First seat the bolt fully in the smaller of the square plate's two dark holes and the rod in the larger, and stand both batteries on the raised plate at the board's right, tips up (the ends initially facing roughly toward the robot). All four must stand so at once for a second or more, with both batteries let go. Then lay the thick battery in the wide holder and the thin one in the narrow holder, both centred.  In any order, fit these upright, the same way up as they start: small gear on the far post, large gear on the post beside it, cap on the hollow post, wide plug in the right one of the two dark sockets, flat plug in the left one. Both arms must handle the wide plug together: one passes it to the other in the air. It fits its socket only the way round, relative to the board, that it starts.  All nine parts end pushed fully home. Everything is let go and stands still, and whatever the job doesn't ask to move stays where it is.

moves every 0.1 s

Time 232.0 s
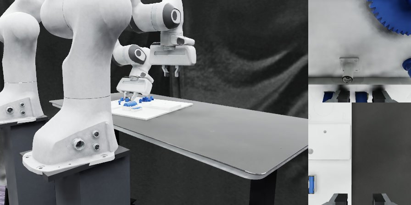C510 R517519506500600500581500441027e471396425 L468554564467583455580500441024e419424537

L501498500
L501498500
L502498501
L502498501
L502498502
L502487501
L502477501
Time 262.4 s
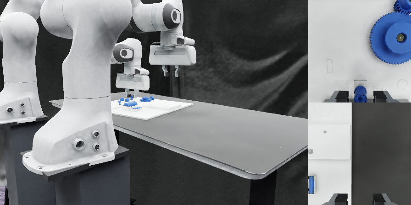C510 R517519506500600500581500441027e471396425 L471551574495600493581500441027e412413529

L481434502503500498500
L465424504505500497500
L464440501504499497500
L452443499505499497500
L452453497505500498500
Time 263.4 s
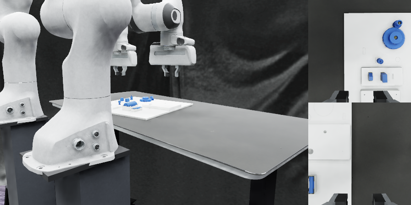C510 R517519506500600500581500441027e471396425 L457523577501600499581499441027e392398514

L491496496
L492496497
L494495498
L496495499
L498497500
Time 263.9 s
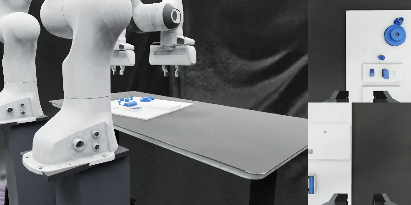C510 R517519506500600500581500441027e471396425 L454522576501600499581499441027e390397512

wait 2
L502502501
L502502501
L502502501
L502502501
L502502501
L502502501
L502502501
L502502501
L501503501
L501503501
L501503501
L501502501
L501502501
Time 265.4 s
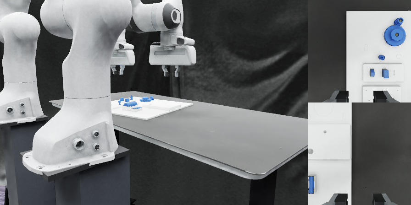C510 R517519506500600500581500441027e471396425 L454522576501600500581499441027e390397512

hold
hold
hold
hold
hold
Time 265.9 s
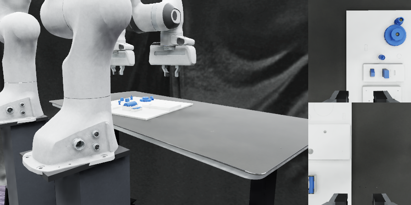C510 R517519506500600500581500441027e471396425 L454522576501600500581499441027e390397512

done
